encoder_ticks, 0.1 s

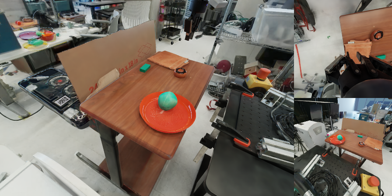R joints -17 33 -5 -101 8 135 -22, 622 -241 124, 3 4 -100, 8 100 4, 35. Camera 385 506 347, 40 -65 -65, -82 -56 6
1854,2424,1986,896,2135,3590,1796,35

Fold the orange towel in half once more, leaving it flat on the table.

1813,2608,2016,1139,2155,3502,1751,35
